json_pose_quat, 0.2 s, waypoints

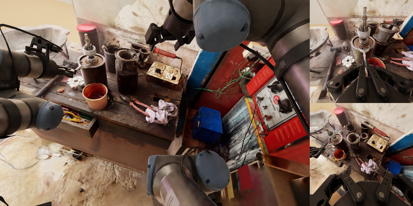R 376 -225 412, 47 2 -88, 0 -100 -2, 87. L 527 118 223, 62 -45 -64, -58 -81 0, 6. Camera -49 -31 666, 58 -29 -76, -28 -95 14
{"right": {"position": [0.376, -0.225, 0.412], "rotation": [0.009, -0.970, 0.002, -0.243], "gripper": 0.087}, "left": {"position": [0.527, 0.118, 0.223], "rotation": [0.132, 0.862, -0.276, 0.404], "gripper": 0.006}}

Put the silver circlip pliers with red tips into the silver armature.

{"left": {"position": [0.537, 0.111, 0.224], "rotation": [0.132, 0.862, -0.275, 0.405], "gripper": 0.000}}
